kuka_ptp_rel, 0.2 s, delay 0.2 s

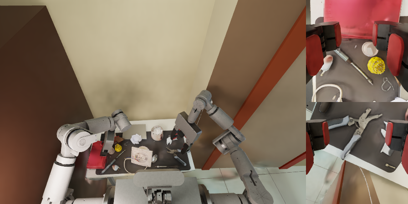R joints -17 87 -143 68 -117 109 -67, 442 -191 156, -1 12 -99, 87 49 5, 106. L joints 146 -106 49 67 43 79 -147, 433 356 135, 2 36 -93, 100 -1 1, 75. Camera -114 32 1259, 66 -3 -75, -3 -100 1

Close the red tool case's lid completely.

L: PTP_REL {A1 3.01, A2 -0.32, A3 -8.08, A4 -3.23, A5 7.89, A6 7.57, A7 -3.21}
L: GRIP(106.0)
